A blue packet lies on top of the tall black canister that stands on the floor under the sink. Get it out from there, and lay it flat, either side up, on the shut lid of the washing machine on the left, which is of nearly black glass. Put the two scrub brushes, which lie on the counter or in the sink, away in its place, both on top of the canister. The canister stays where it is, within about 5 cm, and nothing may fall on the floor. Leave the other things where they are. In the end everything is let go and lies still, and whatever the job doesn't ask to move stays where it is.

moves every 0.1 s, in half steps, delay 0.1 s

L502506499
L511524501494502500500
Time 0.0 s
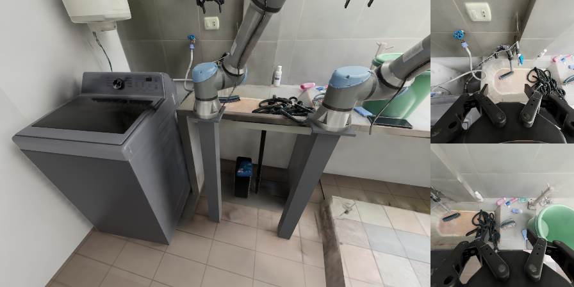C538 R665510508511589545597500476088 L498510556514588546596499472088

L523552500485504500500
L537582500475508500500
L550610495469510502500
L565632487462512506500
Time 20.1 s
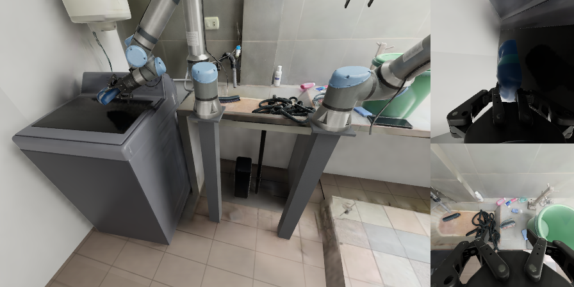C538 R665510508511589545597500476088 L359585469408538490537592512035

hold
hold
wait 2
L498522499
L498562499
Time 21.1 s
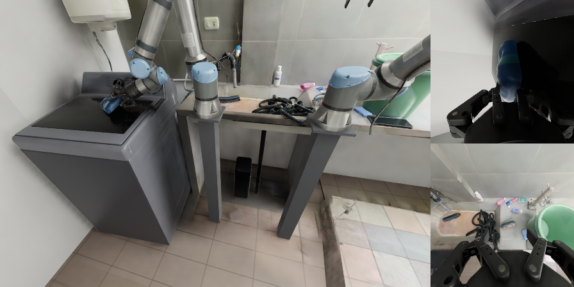C538 R665510508511589545597500476088 L359596469408539491538592513034

hold
hold
L500500500500500500540
L500502500500500500540
L500506500500500500540
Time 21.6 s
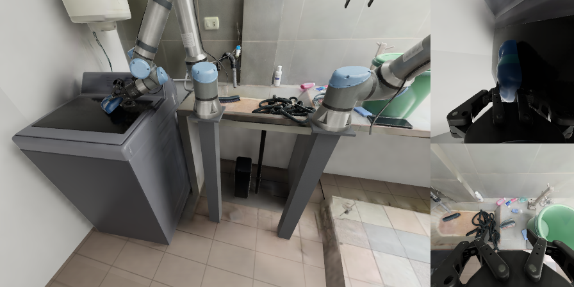C538 R665510508511589545597500476088 L359596469408539491538592513038

L500508500500500500540
L504510501500500500534
L509508502500500500522
L519506503500500500511
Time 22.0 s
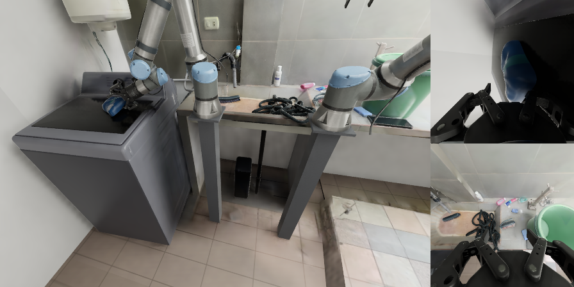C538 R665510508511589545597500476088 L359597469408539490537592513082

L528502505
L526498503
L526496503
L526498503
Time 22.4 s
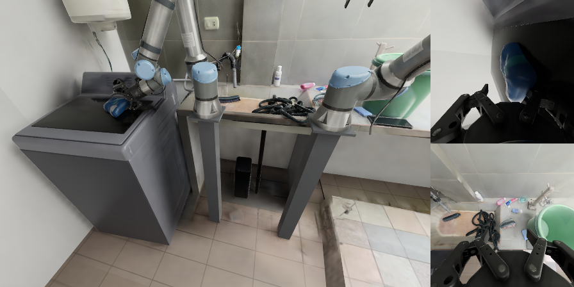C538 R665510508511589545597500476088 L363598469408539490537592513088

L533496506
L524498504
L526494503
L528494503
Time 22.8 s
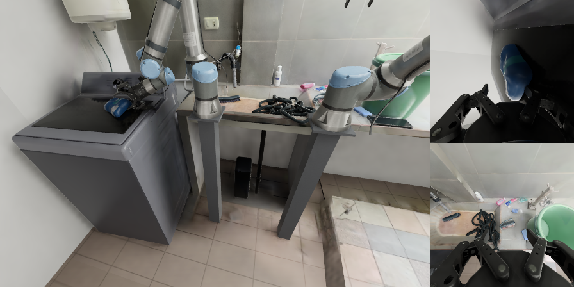C538 R665510508511589545597500476088 L368597470408539490537592513088

L534492503
L528494505
L532470504500500494500
L538446502501500489500
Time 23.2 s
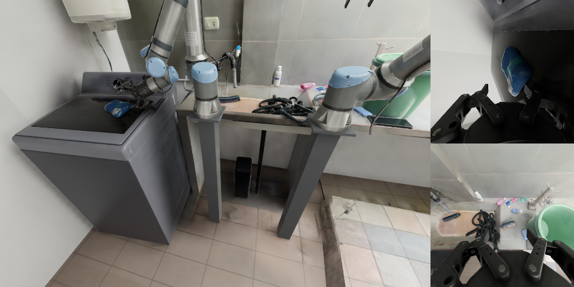C538 R665510508511589545597500476088 L374596470408539490538592513088

L543406497502502483500
L542388495503502479500
L524418496502502485500
L510466499500500494500
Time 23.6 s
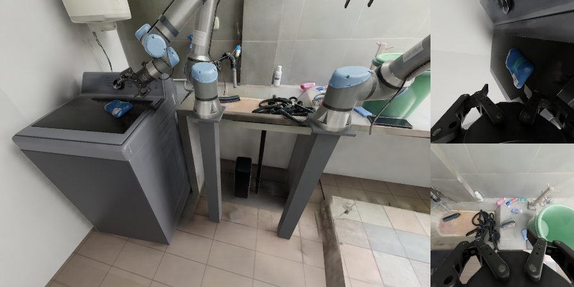C538 R665510508511589545597500476088 L381580470413549492547587514088

hold
hold
hold
hold
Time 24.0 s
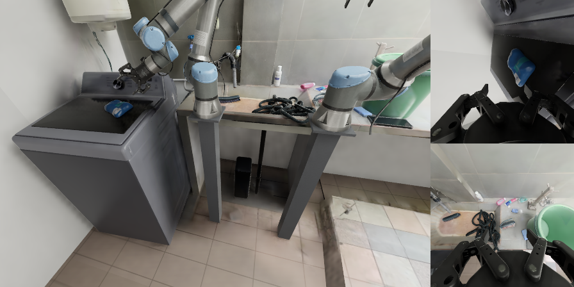C538 R665510508511589545597500476088 L381578470414550492549586514088

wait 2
R501502504
R501510512501504502500
R501522527501506504500
R501538541502512506500
R504552555503514505500
R505564565504518507500
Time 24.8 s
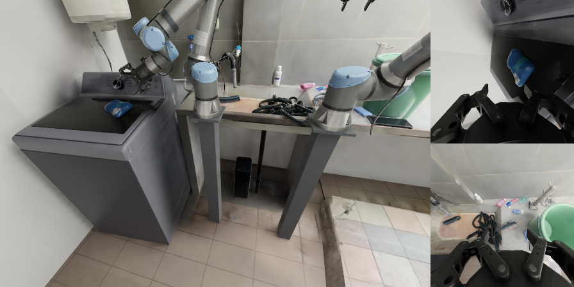C538 R665515513511588546596503471088 L381578470414550492549586514088

R506576571505520509500
R509588572505524511500
R510602570505526511500
R512612567506528513500
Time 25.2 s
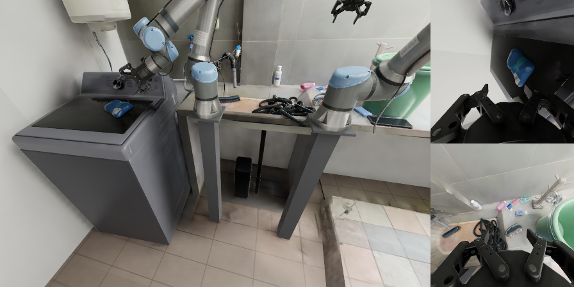C538 R666529526512587547591509459088 L381578470414550492549586514088

R514620560506530513500
R516628552508530514500
R517634541508532514500
R518636528508532516500
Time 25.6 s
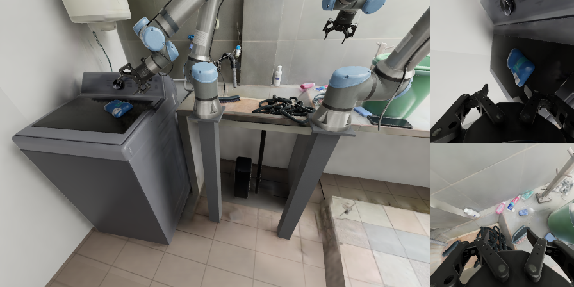C538 R669551537514586548580519443088 L381578470414550492549586514088

R519636516507534517500
R519634501508534516500
R517630487508534516500
R518622474508534516500
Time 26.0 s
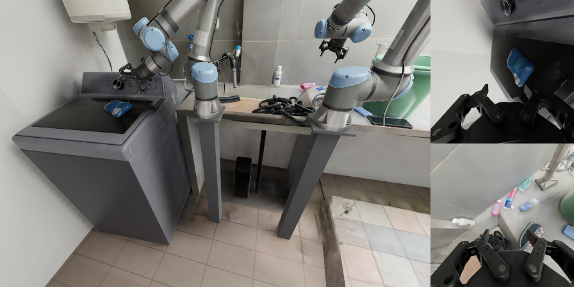C538 R672575540515585550564530429088 L381578470414550492549586514088

R517612464508532516500
R517602456508532516500
R515592448508530516500
R514580443507530517500
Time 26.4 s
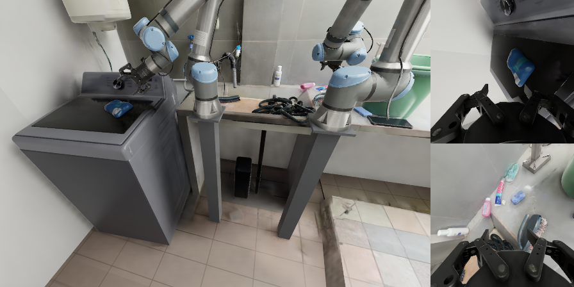C538 R675595533517584552545540420088 L381578470414550492549586514088

R511566439508528514500
R509554440507528513500
R509546442507524513500
R506536447505522511500
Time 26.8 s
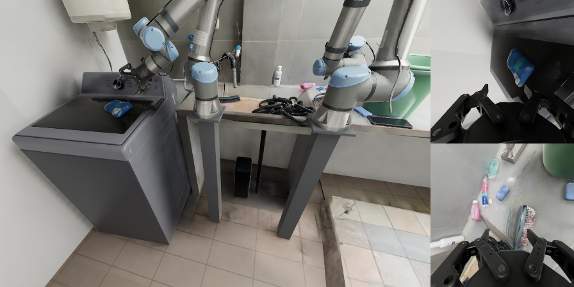C538 R677607523518583553526548416088 L381578470414550492549586514088

R506528451505518511500
R505518457505516509500
R503514466504512507500
R503508474503510505500
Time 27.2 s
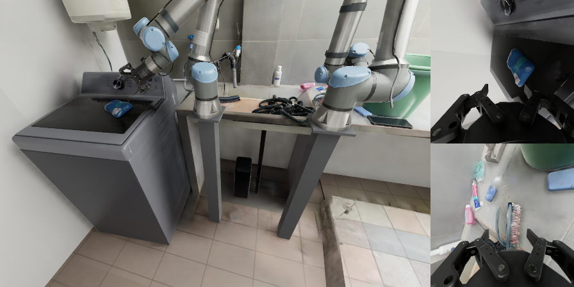C538 R678612514519582554513552416088 L381578470414550492549586514088

R502506483501506502500
R500502492
hold
hold
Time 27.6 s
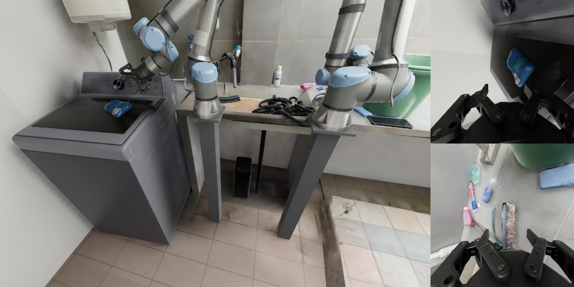C538 R678613512520582553509553416088 L381578470414550492549586514088

hold
hold
R499512504500500500473
R498522507500500500473
R497532511501500502473
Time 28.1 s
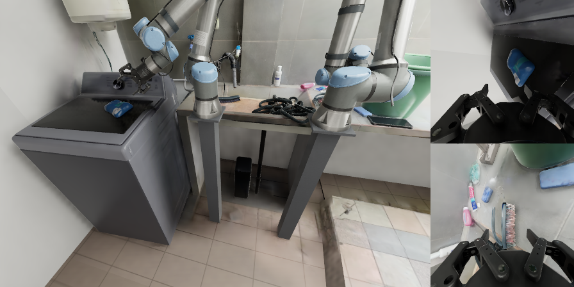C538 R678614512520582553509553415080 L381578470414550492549586514088

R497530511501500502488
R498528509
R500524508
R503520512
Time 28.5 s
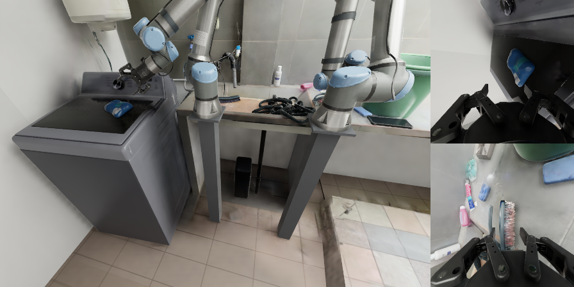C538 R677619513519582554509553416061 L381578470414550492549586514088

R504518514
R503516512
R503516510
R505514509
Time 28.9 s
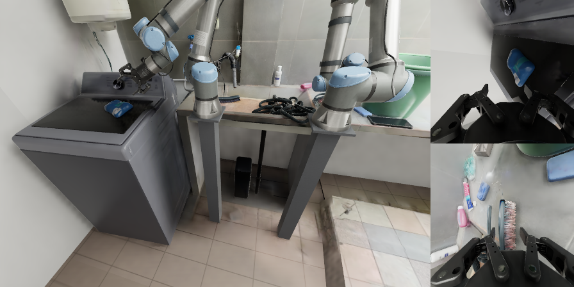C538 R678622515519582554509553416061 L381578470414550492549586514088

R504512507
R503512505
R502510506
R502510506
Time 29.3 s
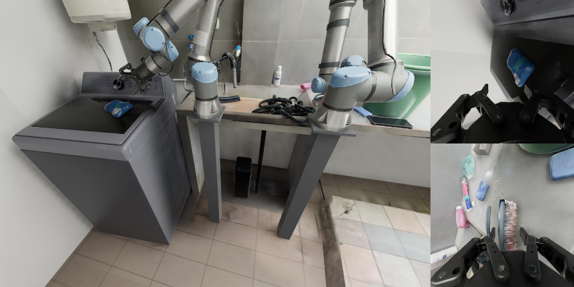C538 R678625517519582554509553416061 L381578470414550492549586514088

R502508506
R502508506
R503506505
R503506503
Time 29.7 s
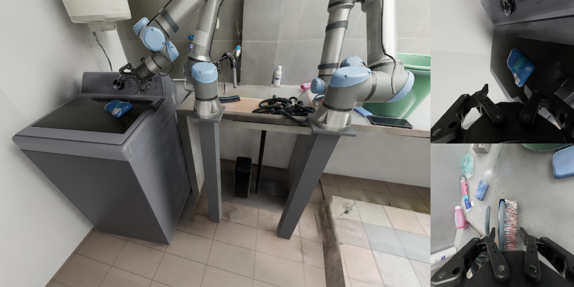C538 R678626518519582554509553416061 L381578470414550492549586514088

R503506503
R501506504
R501506504
R501506502
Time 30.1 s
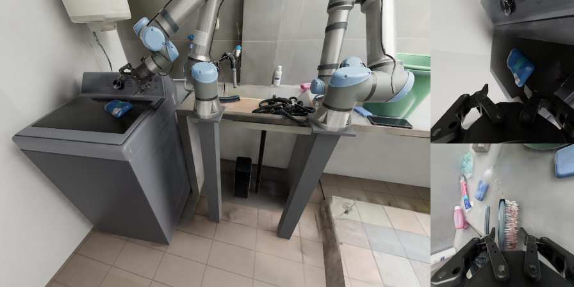C538 R679627518519582554509553416061 L381578470414550492549586514088

R501506504
R501504504
R501504504
R502506501
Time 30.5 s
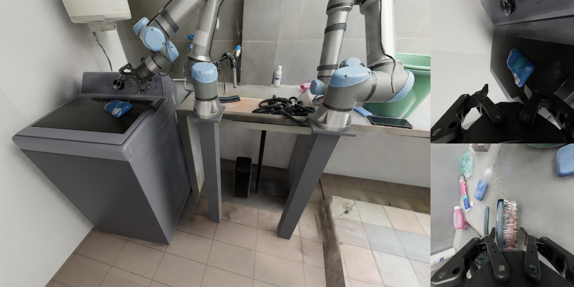C538 R679628519519582554509553416061 L381578470414550492549586514088

R503506503
R503506503
R501504502
hold
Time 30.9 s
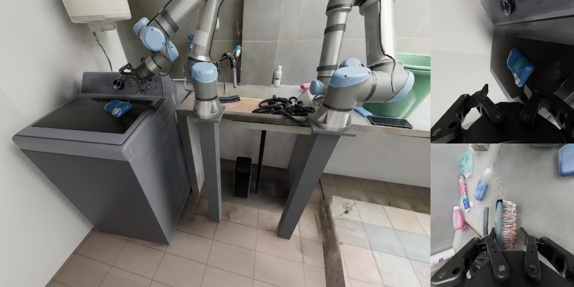C538 R679629519519582554509553416061 L381578470414550492549586514088

hold
hold
hold
R500500500500500500460
R501500502502500499460
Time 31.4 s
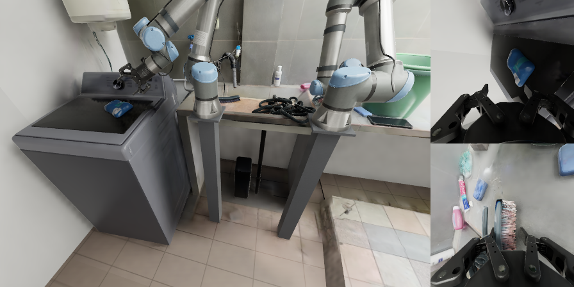C538 R679629519519582554509553416061 L381578470414550492549586514088

R501500502502500499460
R499504498500500500460
R499498496498500501463
R499502498498500501464
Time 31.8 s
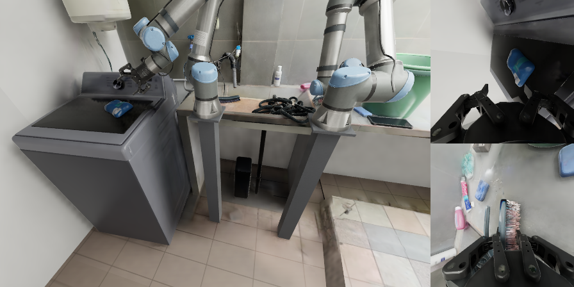C538 R679628519519582555509554416036 L381578470414550492549586514088

R500500500500500500464
R500500500500500500464
hold
hold
